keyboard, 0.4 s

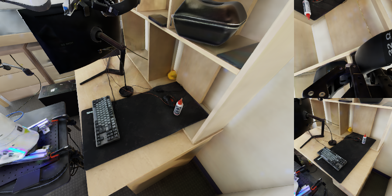R -140 118 642, 81 58 10, 9 -29 95, 18. Camera 672, 0 74 68, 100 0 0

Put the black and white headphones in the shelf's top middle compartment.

> d1 x18
